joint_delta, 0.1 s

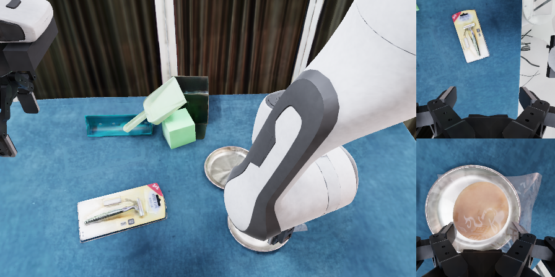R joints 13 5 7 -166 -1 170 34, 317 -132 36, -1 0 -100, -85 -53 1, 74. L joints 0 -41 1 -154 1 111 46, 321 254 312, -2 1 -100, -100 2 2, 85. Camera -48 2 669, 70 -4 -72, -4 -100 2

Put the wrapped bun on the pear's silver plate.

R499419509484529443477501
